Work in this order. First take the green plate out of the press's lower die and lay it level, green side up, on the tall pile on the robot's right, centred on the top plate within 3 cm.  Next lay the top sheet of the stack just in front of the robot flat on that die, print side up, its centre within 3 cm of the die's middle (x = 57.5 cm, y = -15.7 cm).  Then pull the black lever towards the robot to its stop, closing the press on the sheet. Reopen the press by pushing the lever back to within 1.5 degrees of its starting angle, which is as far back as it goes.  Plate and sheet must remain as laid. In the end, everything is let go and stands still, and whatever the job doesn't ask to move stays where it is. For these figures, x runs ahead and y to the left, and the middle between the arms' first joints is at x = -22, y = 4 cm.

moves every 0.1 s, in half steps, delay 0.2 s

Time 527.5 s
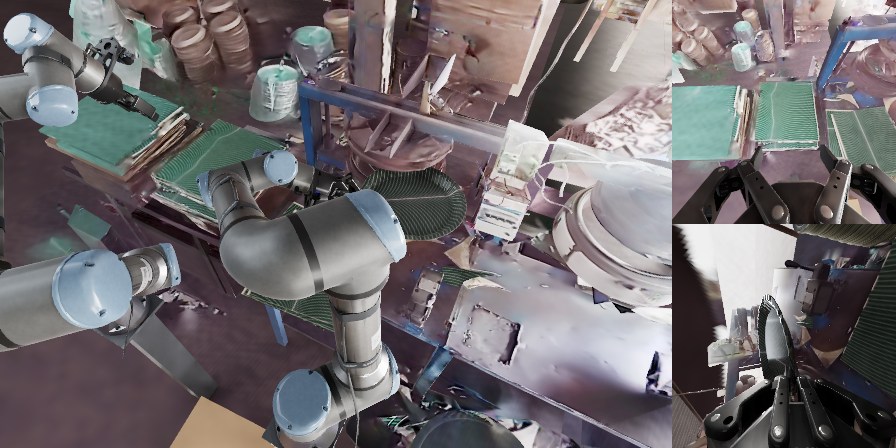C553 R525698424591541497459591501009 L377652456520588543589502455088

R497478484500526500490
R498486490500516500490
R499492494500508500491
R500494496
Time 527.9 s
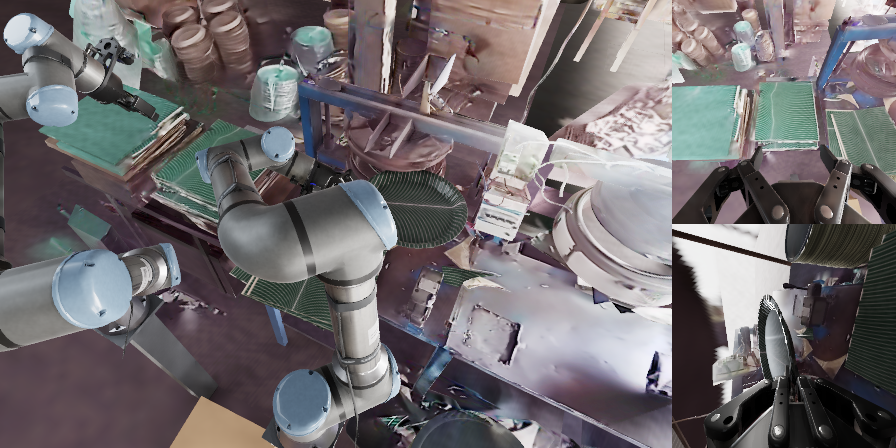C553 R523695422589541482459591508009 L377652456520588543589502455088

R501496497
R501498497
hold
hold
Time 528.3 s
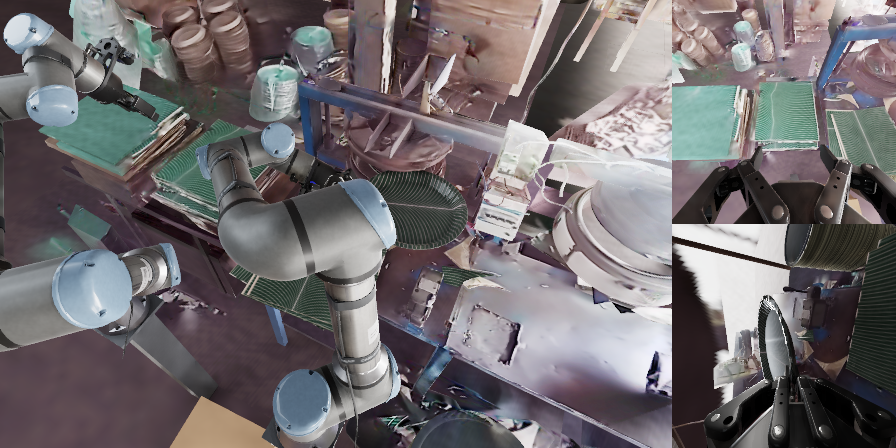C553 R523694421589541479460591509009 L377652456520588543589502455088

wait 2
R519500484500504500490
R567504440500516500490
R635510367500532500490
R700520275500552500490
R675520298500546500490
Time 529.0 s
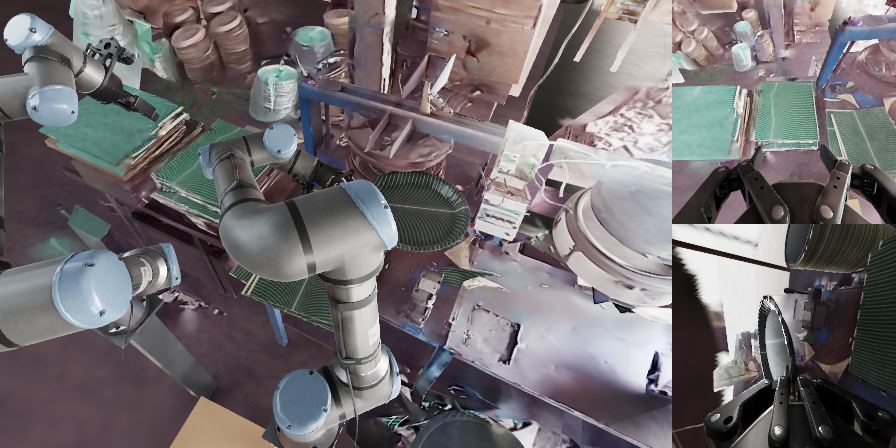C553 R526694419588541477460591510009 L377652456520588543589502455088

R627516342500536500490
R642526282500546500490
R604520329500536500490
R634534228503554501490
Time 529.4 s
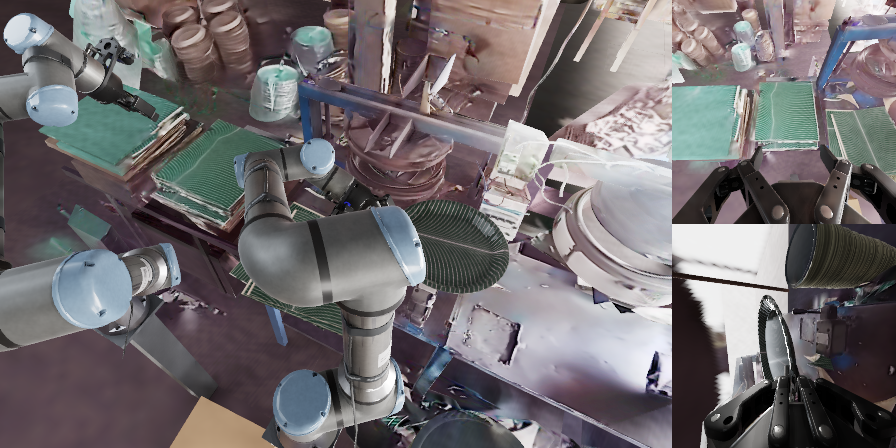C553 R548697394582541460463591517009 L377652456520588543589502455088

R602530279503544501490
R607546188503560501490
R576538254500546500490
R564554182500560500491
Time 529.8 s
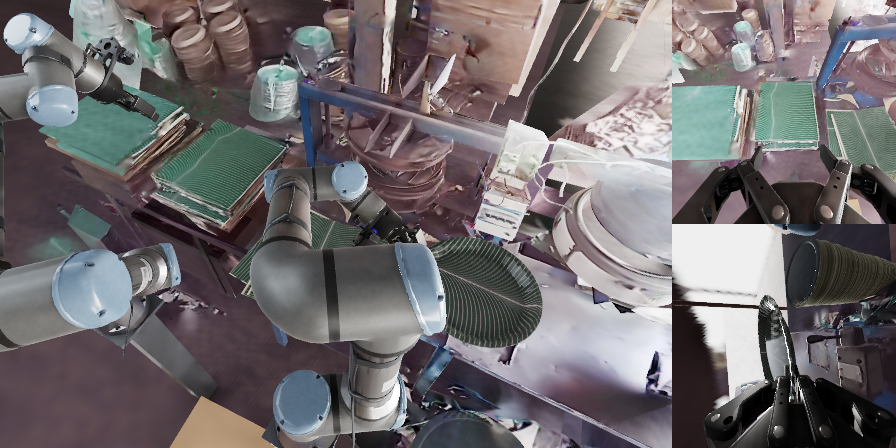C553 R562700370574542446466591524009 L377652456520588543589502455088

R539542255500546500491
R519556203500556500491
R506544275500542500491
R485554245500548500491
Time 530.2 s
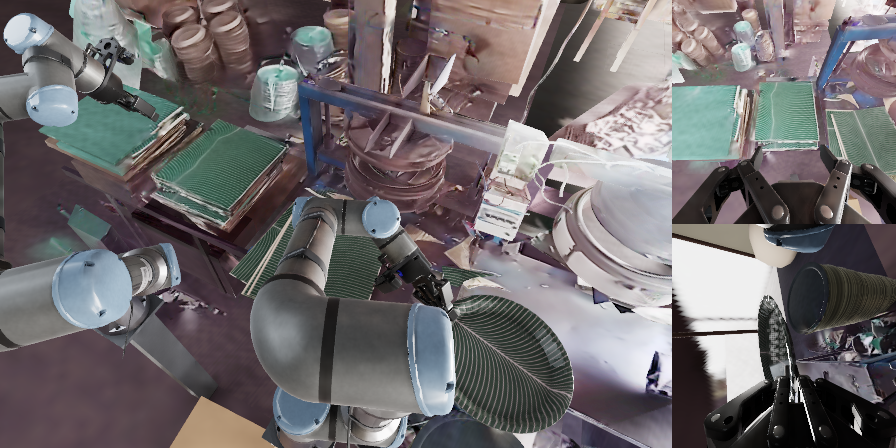C553 R571706332558542430473591532009 L377652456520588543589502455088

R469556252500548500491
R464550285500542500491
R470538344500530500491
R478524404500518500491
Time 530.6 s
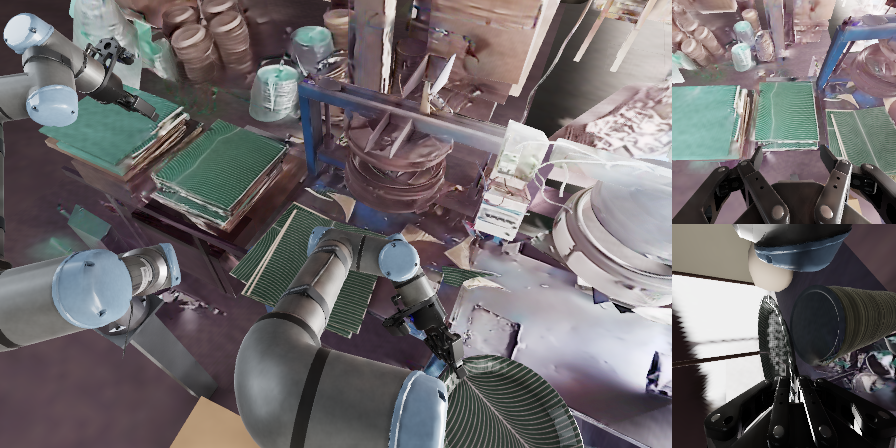C553 R570711306545542421479591536009 L377652456520588543589502455088

R488514450500510500491
R494508477
R497504488
R499502494
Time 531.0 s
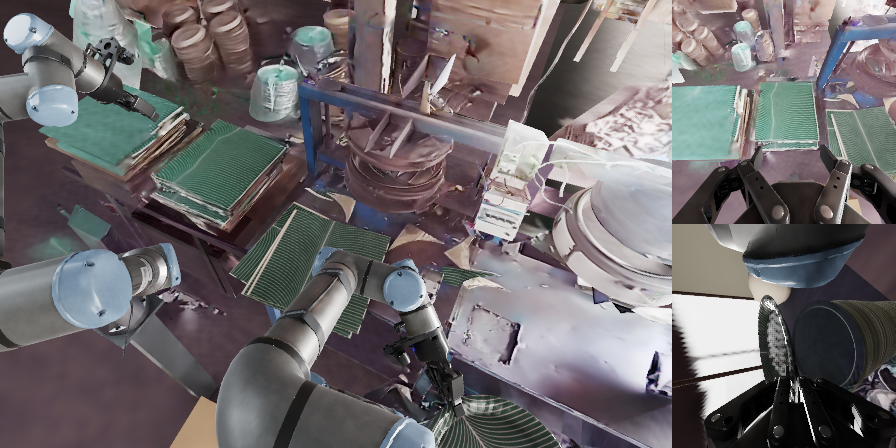C553 R567715291537542417483591538009 L377652456520588543589502455088

hold
hold
hold
hold
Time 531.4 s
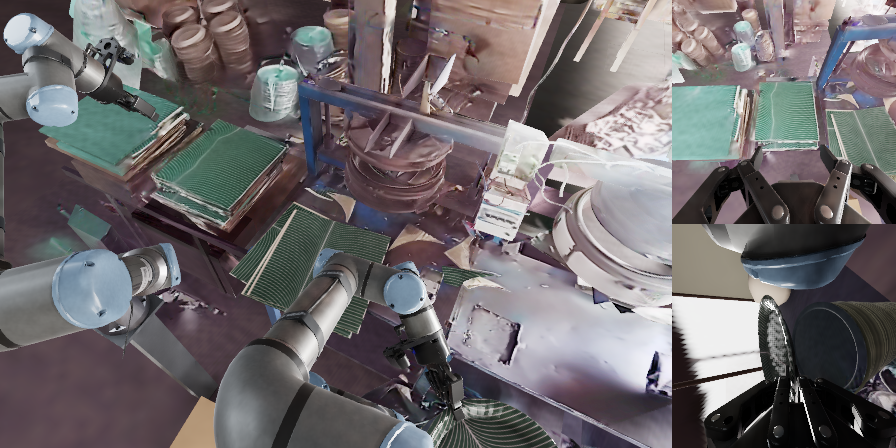C553 R567715290536542417483591538009 L377652456520588543589502455088

hold
R501510502
R501522502
R501534502503498501491
R501542502
R501546502
R499546503
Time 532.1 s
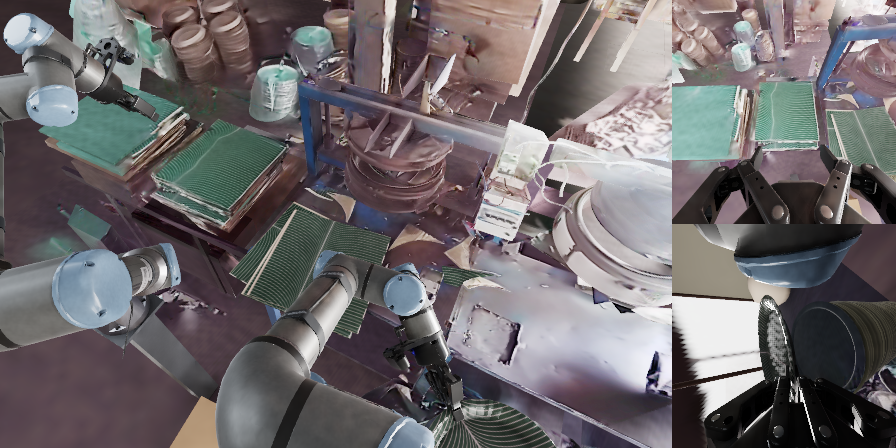C553 R567718290537542417483591538009 L377652456520588543589502455088

R499548503503500501491
R500548500
R500548500
R500548500503500501491
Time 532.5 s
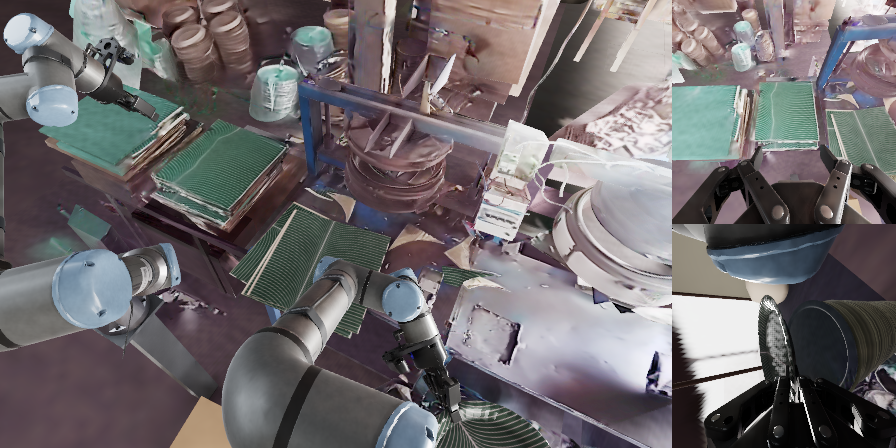C553 R567722291537543418482590539009 L377652456520588543589502455088

R500548500
R500548500
R500548500503500503491
R500548500
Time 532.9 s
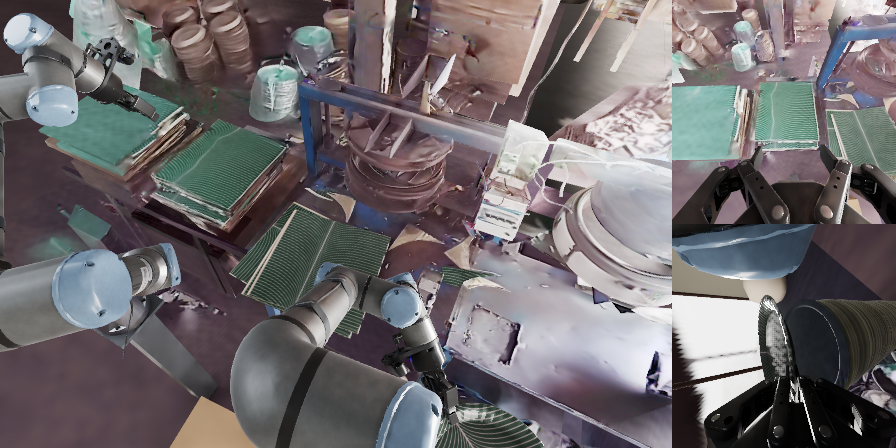C553 R567728291537544418482590540009 L377652456520588543589502455088

R499548498
R497548499
R497548499
R498548501503500501491
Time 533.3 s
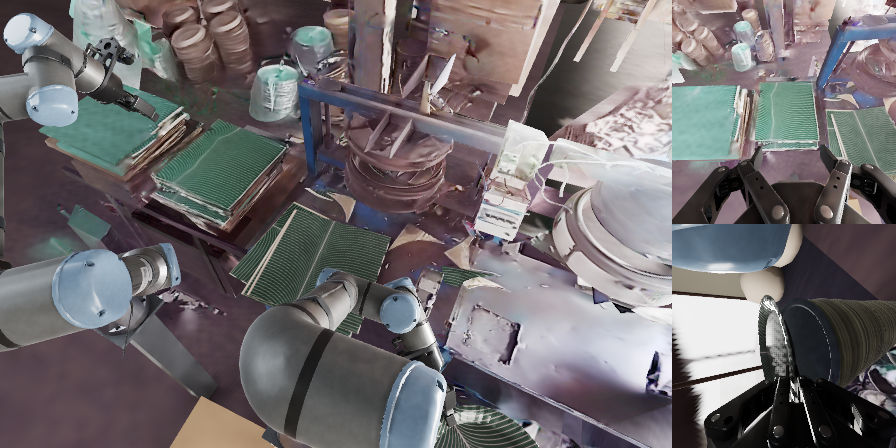C553 R567735291537545419481589541009 L377652456520588543589502455088

R500546500
R500544500
R500542500
R499540498
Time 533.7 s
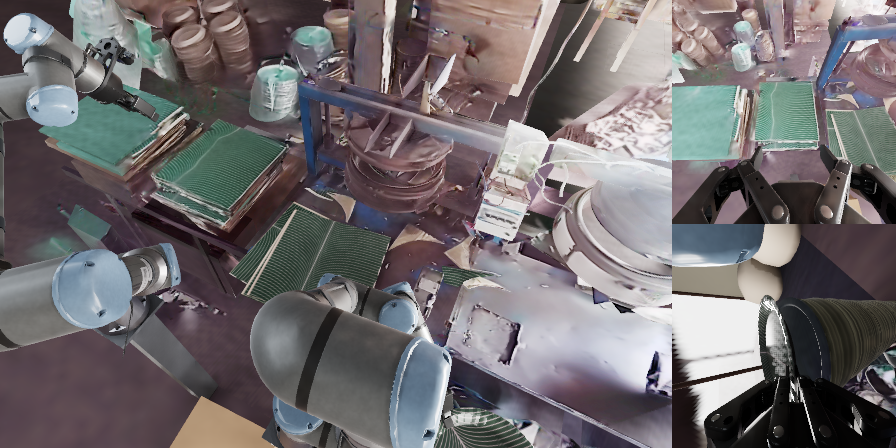C553 R567740291536546419481589542009 L377652456520588543589502455088

R499536498
R499532498
R499522498
R499514498
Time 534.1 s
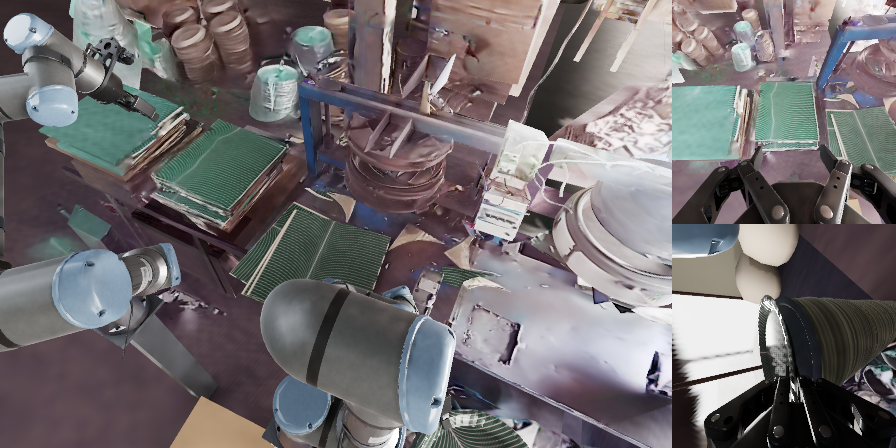C553 R567744291536547419481589542009 L377652456520588543589502455088

R499504498500500500514
R500498496500500500512
R502492495500500500520
R503486492500500500521
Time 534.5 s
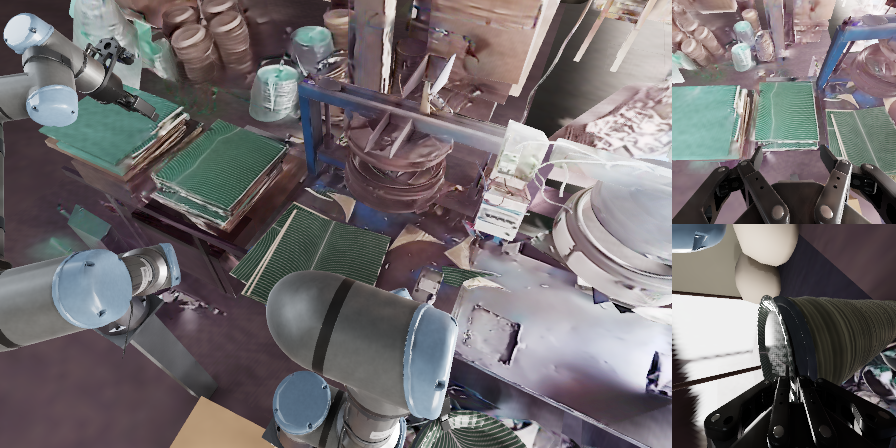C553 R567746291536546419481589542009 L377652456520588543589502455088

R497488503498500501517
R493492514498500501508
R488494527
R484498536
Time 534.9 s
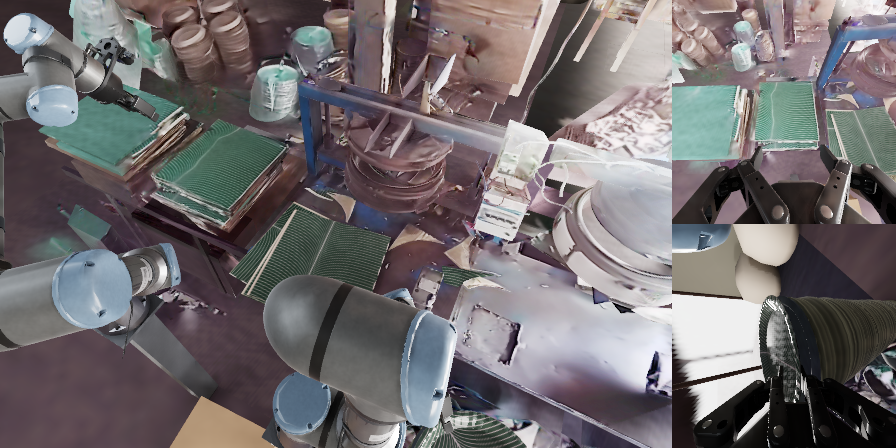C553 R567745290536546419481589542028 L377652456520588543589502455088

R483496539503500503500
R481496540506498504500
R483490539517494508507
R484484536526490512507
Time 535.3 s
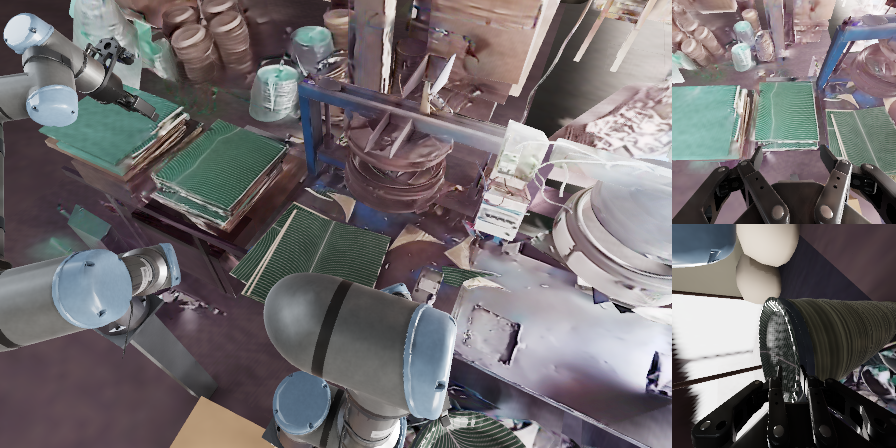C553 R565745295536547419480588542030 L377652456520588543589502455088

R486476533537486518512
R487472528544482524512
R489470525548480527510
R490470522551480529508
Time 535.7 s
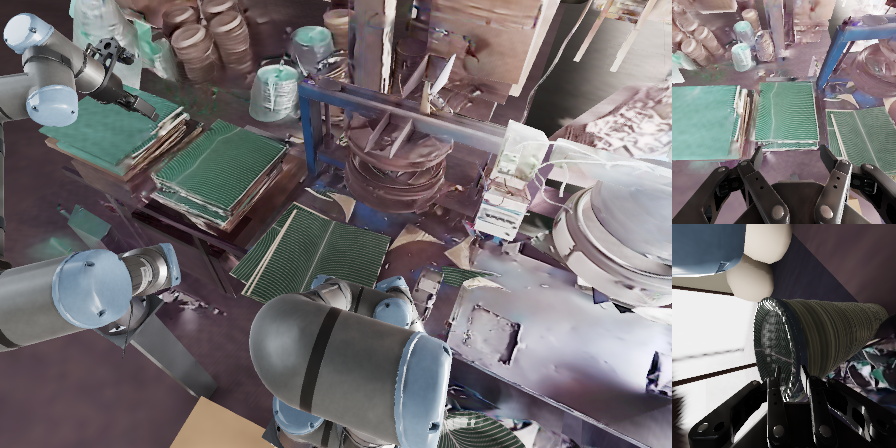C553 R564743298537556425475583550036 L377652456520588543589502455088

R491472519550478532505
R491474519551478534500
R492474517551478534500
R492474517551478534500
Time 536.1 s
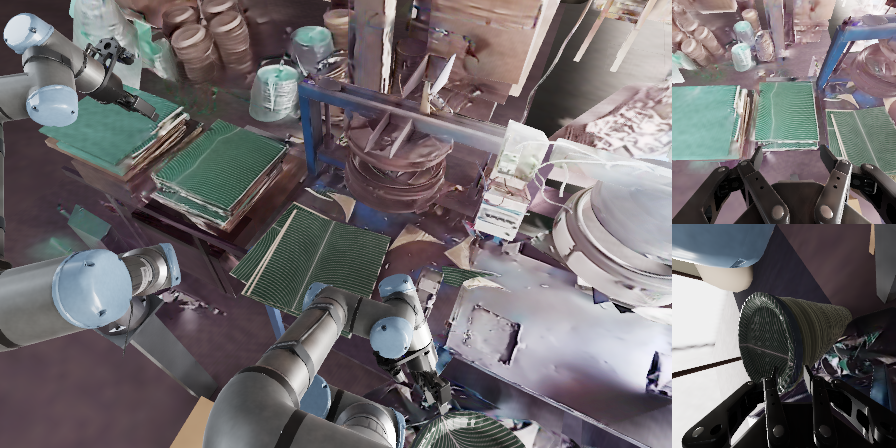C553 R563739301534574442461568563044 L377652456520588543589502455088

R492474517551478534500
R493474519551478534500
R496478515538482524500
R497484512527488516500
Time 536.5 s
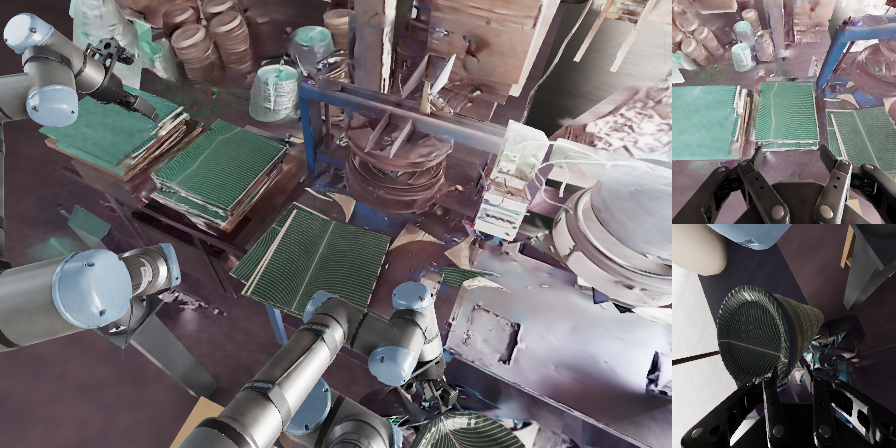C553 R561737303526588461447547571045 L377652456520588543589502455088

R500488509515492509500
R500492504508496503500
R502496504
hold
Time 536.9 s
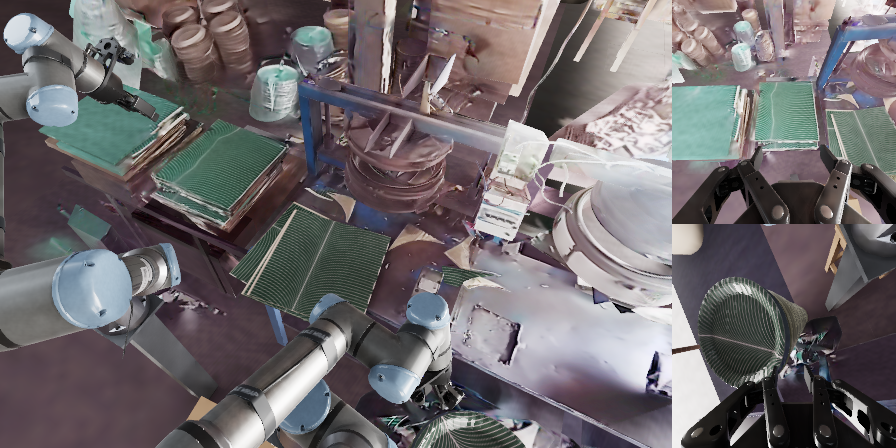C553 R561735304520595475439533572045 L377652456520588543589502455088

hold
hold
hold
hold
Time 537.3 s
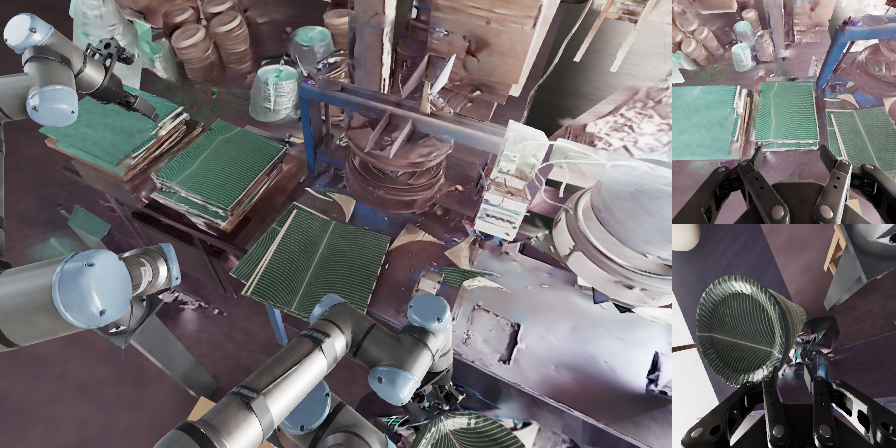C553 R561734305520595476438531572045 L377652456520588543589502455088

hold
R495504503499500503500
R485512511501496511500
R471526527504490522500
R450542545506484537500
R432556562513478551500
R412566582518474562500
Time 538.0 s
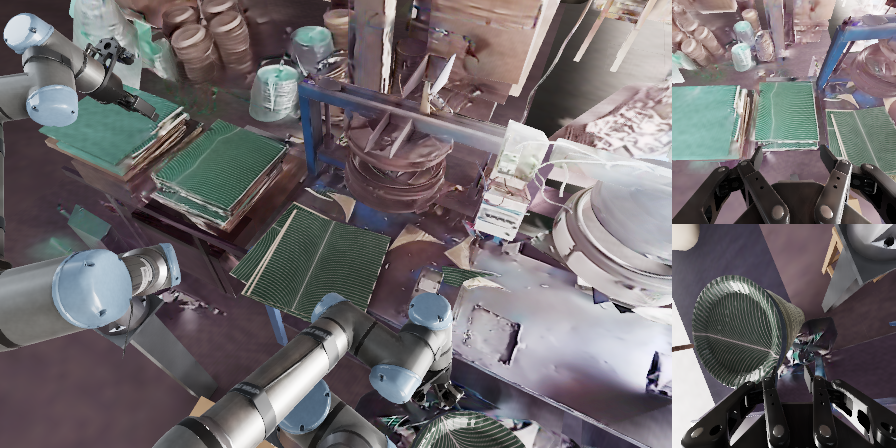C553 R560736306517596477436529571045 L377652456520588543589502455088

R398572598525470572500
R387572614532468580500
R382566625539468585500
R383558633548470586500
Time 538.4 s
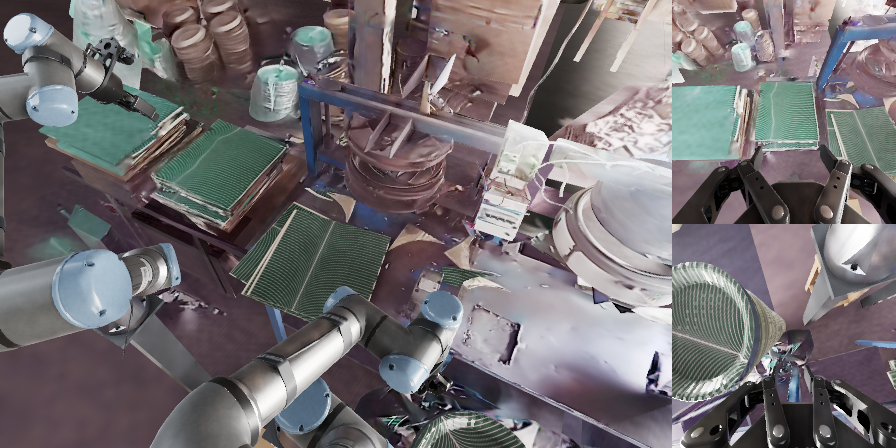C553 R548744317491598485423503564045 L377652456520588543589502455088

R388548640554474583500
R400538641560478578500
R412528638562484573500
R428520630563490565500
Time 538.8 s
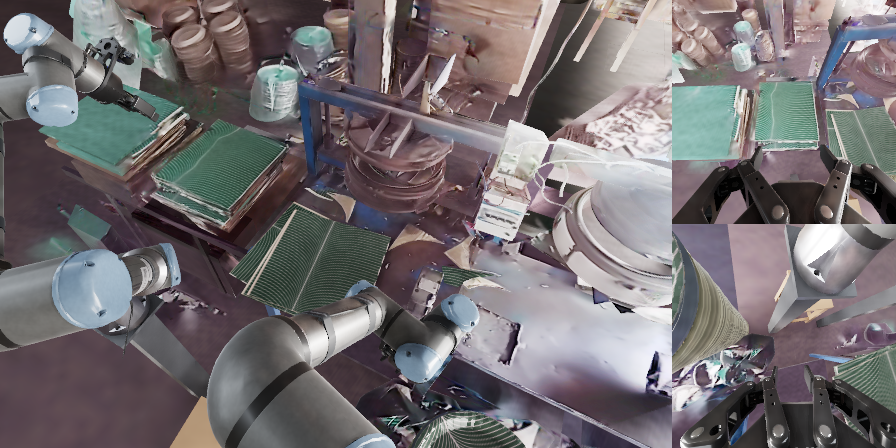C553 R534751333458591501422463551045 L377652456520588543589502455088

R445514618559494556500
R459508603555498547500
R472504583545500536500
R484502560534502526500
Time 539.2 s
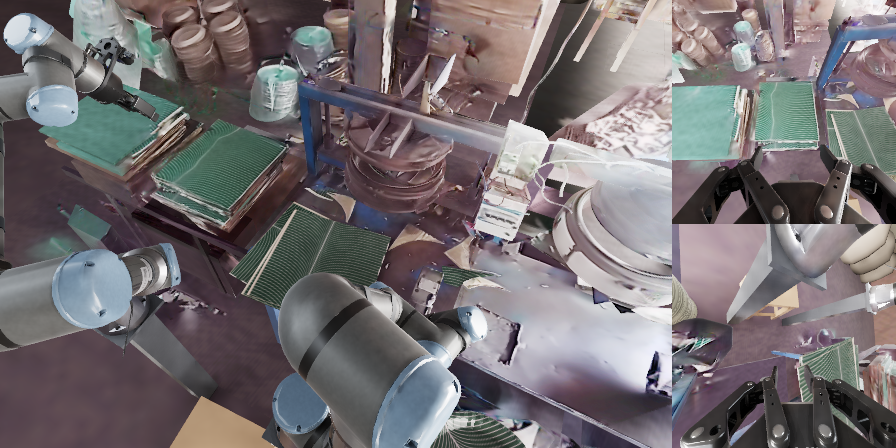C553 R526754346437576517433436536045 L377652456520588543589502455088

R491500537523502516500
R495500522513502509500
R498500510507502506500
R498500505
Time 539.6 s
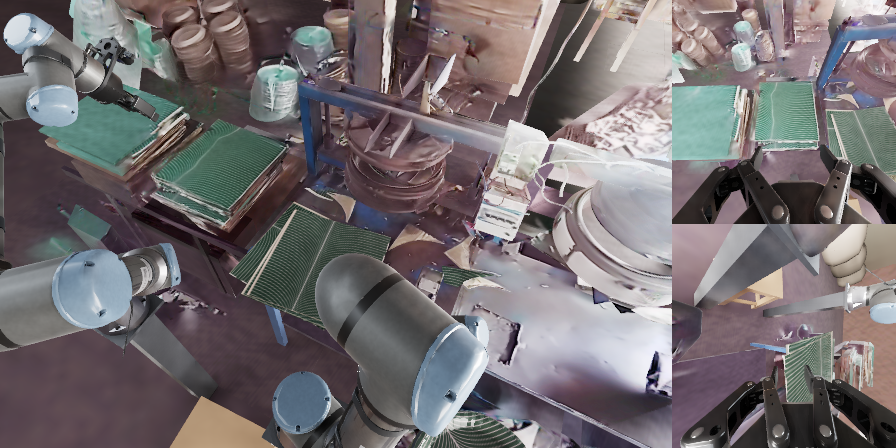C553 R524754355428564528442423525045 L377652456520588543589502455088

hold
hold
hold
hold
